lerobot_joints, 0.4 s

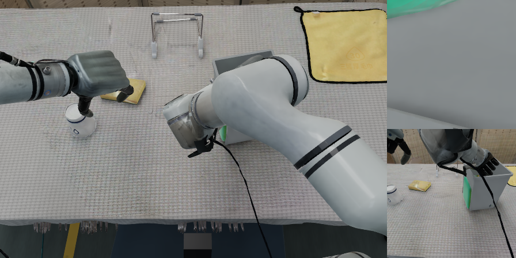R joints 113 -103 -9 -62 -99 -72 77, 426 -188 127, -28 -61 -74, 96 -23 -18, 61, tips 15 84 137, 9 137 155, -3 82 89, -22 83 86, -36 84 76. L joints -98 -37 27 -112 97 32 -17, 371 161 246, -9 15 -98, 51 -84 -17, 56, tips -4 83 134, 11 131 148, 17 78 85, 32 81 77, 49 80 70. Camera -1 -1 849, 45 -2 -89, -7 -100 -2
{"right_j1.pos": 113.1, "right_j2.pos": -103.2, "right_j3.pos": -9.2, "right_j4.pos": -61.7, "right_j5.pos": -99.2, "right_j6.pos": -72.1, "right_j7.pos": 77.3, "right_grip.pos": 58, "right_thumb_x.pos": 14.5, "right_thumb_y.pos": 83.7, "right_thumb_z.pos": 136.7, "right_index_x.pos": 9.1, "right_index_y.pos": 137.1, "right_index_z.pos": 155.1, "right_middle_x.pos": -2.9, "right_middle_y.pos": 81.7, "right_middle_z.pos": 89.4, "right_ring_x.pos": -21.7, "right_ring_y.pos": 82.9, "right_ring_z.pos": 85.7, "right_little_x.pos": -36.4, "right_little_y.pos": 83.8, "right_little_z.pos": 75.5, "left_j1.pos": -98.4, "left_j2.pos": -37.4, "left_j3.pos": 27.1, "left_j4.pos": -112.0, "left_j5.pos": 96.7, "left_j6.pos": 32.1, "left_j7.pos": -16.8, "left_grip.pos": 55, "left_thumb_x.pos": -4.1, "left_thumb_y.pos": 82.9, "left_thumb_z.pos": 133.6, "left_index_x.pos": 10.7, "left_index_y.pos": 131.4, "left_index_z.pos": 147.9, "left_middle_x.pos": 16.9, "left_middle_y.pos": 78.2, "left_middle_z.pos": 85.4, "left_ring_x.pos": 31.7, "left_ring_y.pos": 81.2, "left_ring_z.pos": 76.7, "left_little_x.pos": 49.3, "left_little_y.pos": 80.3, "left_little_z.pos": 69.8}

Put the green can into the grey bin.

{"right_j1.pos": 113.1, "right_j2.pos": -103.1, "right_j3.pos": -9.2, "right_j4.pos": -61.5, "right_j5.pos": -99.3, "right_j6.pos": -72.1, "right_j7.pos": 77.1, "right_grip.pos": 64, "right_thumb_x.pos": 14.5, "right_thumb_y.pos": 84.3, "right_thumb_z.pos": 136.2, "right_index_x.pos": 9.0, "right_index_y.pos": 136.3, "right_index_z.pos": 155.1, "right_middle_x.pos": -2.9, "right_middle_y.pos": 81.7, "right_middle_z.pos": 89.4, "right_ring_x.pos": -21.7, "right_ring_y.pos": 82.8, "right_ring_z.pos": 85.8, "right_little_x.pos": -36.4, "right_little_y.pos": 83.8, "right_little_z.pos": 75.6, "left_j1.pos": -98.4, "left_j2.pos": -37.4, "left_j3.pos": 27.1, "left_j4.pos": -112.0, "left_j5.pos": 96.7, "left_j6.pos": 32.1, "left_j7.pos": -16.8, "left_grip.pos": 54, "left_thumb_x.pos": -4.0, "left_thumb_y.pos": 82.3, "left_thumb_z.pos": 134.1, "left_index_x.pos": 10.7, "left_index_y.pos": 132.0, "left_index_z.pos": 148.0, "left_middle_x.pos": 16.9, "left_middle_y.pos": 78.3, "left_middle_z.pos": 85.4, "left_ring_x.pos": 31.7, "left_ring_y.pos": 81.2, "left_ring_z.pos": 76.7, "left_little_x.pos": 49.3, "left_little_y.pos": 80.3, "left_little_z.pos": 69.8}
